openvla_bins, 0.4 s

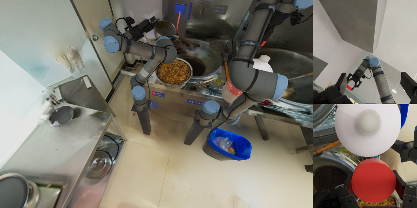R 664 -405 801, -2 52 86, -46 75 -46, 68. L 5 -494 726, 87 -36 -33, -19 38 -91, 87. Camera 1016, -2 -54 -84

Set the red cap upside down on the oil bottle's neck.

140 132 128 124 134 128 81 128 128 128 128 128 128 255
